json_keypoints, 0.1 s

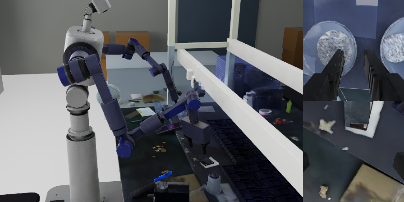R 530 -358 99, 18 10 -98, 51 -86 1, 82. L 571 353 65, 34 13 -93, 0 -99 -14, 19. Camera 122 -1766 869, 12 93 -34, 99 -13 0
{"right": {"points": [509.3, -369.8, 216.5, 504.7, -314.4, 98.6, 556.2, -402.1, 99.2]}, "left": {"points": [530.5, 337.7, 176.9, 571.3, 333.6, 62.5, 571.4, 372.1, 67.7]}}

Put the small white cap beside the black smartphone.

{"right": {"points": [509.4, -369.8, 216.5, 504.8, -314.5, 98.6, 556.2, -402.0, 99.3]}, "left": {"points": [509.8, 329.3, 201.6, 552.2, 309.1, 86.7, 553.8, 372.3, 93.7]}}
